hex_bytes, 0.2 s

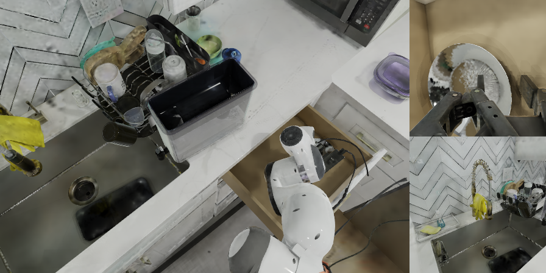R 435 1044 407, 50 86 8, -72 47 -51, 46. Camera 1118, 0 89 45, 100 0 0

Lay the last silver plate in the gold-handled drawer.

8217CC6BB80080080077F
